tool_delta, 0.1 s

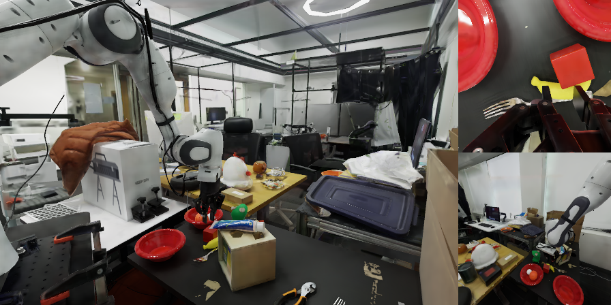R -88 412 792, -8 100 -3, 76 8 64, 30. Camera 519, 0 19 98, 100 2 0

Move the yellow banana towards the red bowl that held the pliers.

R497485506492498475542
